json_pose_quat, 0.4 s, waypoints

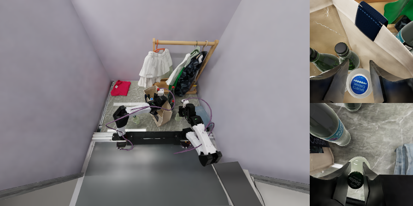R 205 -258 151, 73 17 -66, 23 -97 0, 26. L 343 -48 196, 93 -8 -35, -8 -100 -1, 43. Camera -171 11 957, 51 -2 -86, -1 -100 2
{"right": {"position": [0.205, -0.258, 0.151], "rotation": [0.047, -0.904, -0.105, -0.411], "gripper": 0.026}, "left": {"position": [0.343, -0.048, 0.196], "rotation": [0.021, 0.821, -0.035, 0.569], "gripper": 0.043}}

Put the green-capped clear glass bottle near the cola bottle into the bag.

{"right": {"position": [0.204, -0.256, 0.184], "rotation": [0.049, -0.903, -0.106, -0.413], "gripper": 0.000}, "left": {"position": [0.339, -0.043, 0.189], "rotation": [0.001, 0.832, -0.055, 0.552]}}
